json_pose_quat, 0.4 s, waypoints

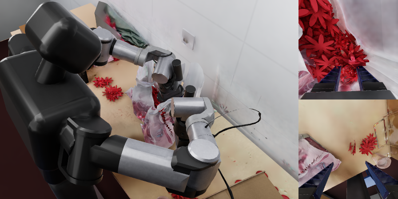R 336 -222 140, 0 0 -100, -59 -81 0, 103. L 500 -1 109, 24 1 -97, 93 -28 23, 44. Camera -114 -619 1141, 40 52 -75, 80 -61 0
{"right": {"position": [0.336, -0.222, 0.140], "rotation": [0.001, -0.951, 0.308, -0.001], "gripper": 0.103}, "left": {"position": [0.500, -0.001, 0.109], "rotation": [0.068, 0.792, 0.598, 0.101], "gripper": 0.044}}

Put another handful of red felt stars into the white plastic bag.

{"right": {"position": [0.333, -0.230, 0.137], "rotation": [0.001, -0.952, 0.306, -0.001]}, "left": {"position": [0.503, 0.000, 0.099], "rotation": [0.065, 0.792, 0.598, 0.100], "gripper": 0.000}}
